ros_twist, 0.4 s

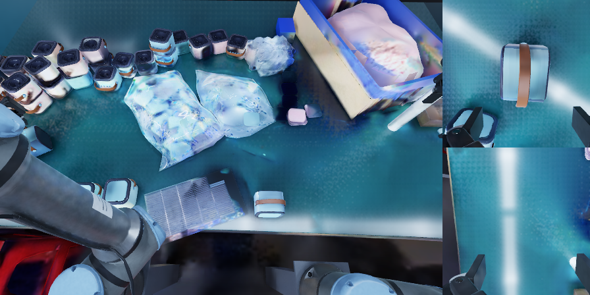R 379 -479 333, 0 0 -100, 100 0 0, 88. L 432 688 152, -6 1 -100, 56 -83 -4, 88. Camera 78 -3 766, 45 2 -89, 3 -100 -1

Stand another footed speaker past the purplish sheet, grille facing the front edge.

right_twist: {linear: {x: 0.000, y: 0.000, z: 0.000}, angular: {x: 0.00, y: 0.00, z: 0.00}}
right_gripper: {position: 0.088}
left_twist: {linear: {x: 0.004, y: 0.011, z: -0.027}, angular: {x: -0.01, y: -0.05, z: -0.05}}
left_gripper: {position: 0.088}
